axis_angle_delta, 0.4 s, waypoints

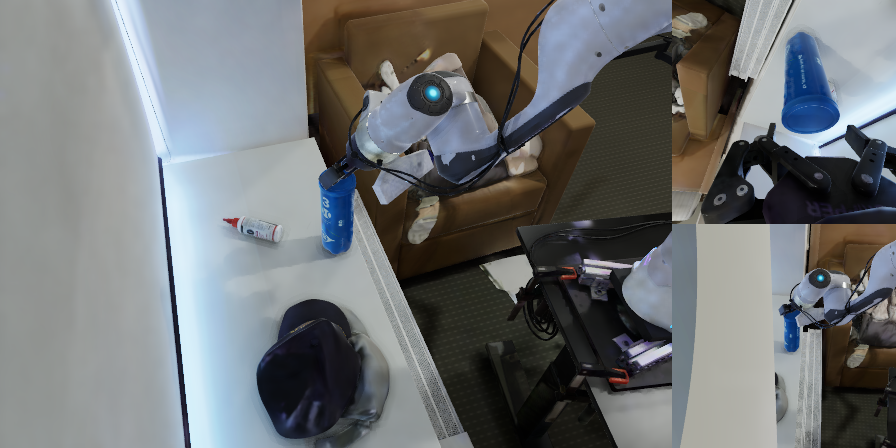R 643 -260 231, 34 -43 -84, 79 61 0, 88. Camera 748 521 973, -8 -65 -75, -99 12 0

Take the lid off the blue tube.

position: 0.8 -0.9 -2.0; rotation: -0.64 -0.61 -0.46 0.2
